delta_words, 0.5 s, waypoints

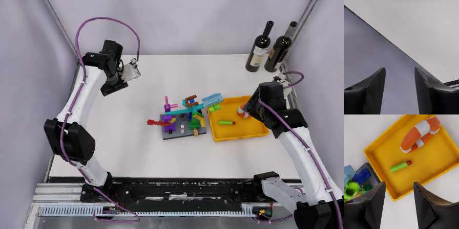R 283 745 442, 12 68 72, 85 31 -44, 41. L -293 730 536, -21 90 38, 44 43 -78, 38. Camera 970, -2 87 49, 100 3 0

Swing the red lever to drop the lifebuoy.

done
